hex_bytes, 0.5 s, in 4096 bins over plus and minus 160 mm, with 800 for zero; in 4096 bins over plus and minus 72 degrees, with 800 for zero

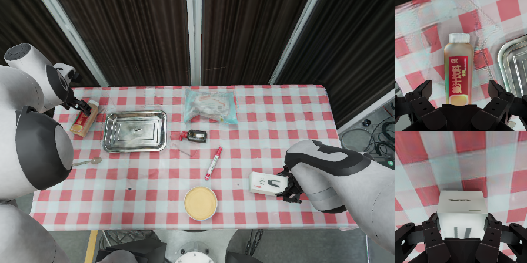R 286 836 139, -36 93 3, -17 -3 -99, 57. L -477 797 423, 0 100 0, 95 0 -32, 85. Camera 884, -1 92 38, 100 1 0

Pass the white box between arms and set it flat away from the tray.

7EC7FA803800800800CE280C7EF7FE80080080000A
